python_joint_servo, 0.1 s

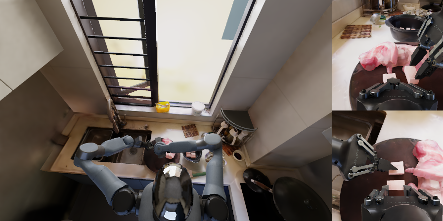R joints -151 -80 104 102 150 -9 71, 421 107 289, 32 10 -94, 31 -95 0, 31. L joints 146 33 -75 -90 -67 -15 34, 464 122 271, 16 -81 -57, -98 -20 0, 0. Camera -56 25 1433, 64 4 -76, 8 -100 2
right.servo_j([-2.638, -1.399, 1.824, 1.780, 2.621, -0.153, 1.236])
right.gripper.move(0.031)
left.servo_j([2.543, 0.579, -1.312, -1.574, -1.166, -0.257, 0.597])
left.gripper.move(0.000)

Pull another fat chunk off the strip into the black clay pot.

right.servo_j([-2.626, -1.394, 1.835, 1.790, 2.633, -0.153, 1.245])
right.gripper.move(0.029)
